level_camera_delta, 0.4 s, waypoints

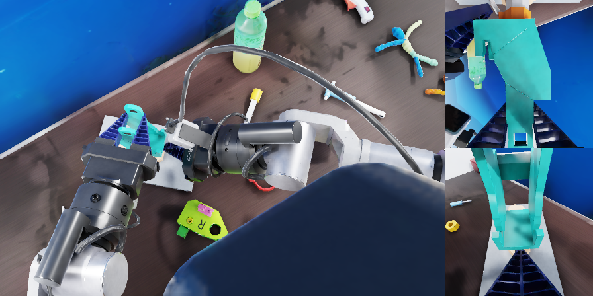R -116 818 249, -85 50 17, 19 0 98, 0. L -153 700 267, 17 35 92, -98 0 18, 28. Camera 878, 0 96 29, 100 0 0

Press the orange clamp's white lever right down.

R496501499499500501500 L500501499501501500472
